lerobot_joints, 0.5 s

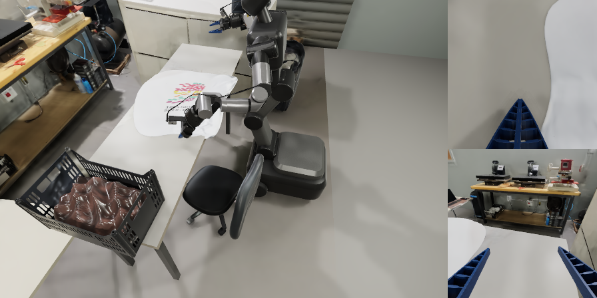R joints -9 -15 -43 -136 123 -76 64, 439 -325 223, 94 23 -25, 25 -97 3, 101. L joints 13 61 31 -88 -109 -63 -90, 340 610 42, 56 11 -82, 35 -93 12, 0. Camera -143 1451 1016, 18 -63 -76, -97 -26 -1
{"right_j1.pos": -9.4, "right_j2.pos": -14.7, "right_j3.pos": -42.6, "right_j4.pos": -135.9, "right_j5.pos": 123.4, "right_j6.pos": -75.7, "right_j7.pos": 64.3, "right_grip.pos": 100, "left_j1.pos": 12.7, "left_j2.pos": 60.9, "left_j3.pos": 31.1, "left_j4.pos": -88.0, "left_j5.pos": -109.0, "left_j6.pos": -63.2, "left_j7.pos": -89.7, "left_grip.pos": 0}

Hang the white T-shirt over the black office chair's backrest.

{"right_j1.pos": -9.4, "right_j2.pos": -14.7, "right_j3.pos": -42.6, "right_j4.pos": -135.9, "right_j5.pos": 123.4, "right_j6.pos": -75.7, "right_j7.pos": 64.3, "right_grip.pos": 100, "left_j1.pos": 1.6, "left_j2.pos": 65.4, "left_j3.pos": 20.7, "left_j4.pos": -82.3, "left_j5.pos": -110.9, "left_j6.pos": -65.7, "left_j7.pos": -87.7, "left_grip.pos": 46}
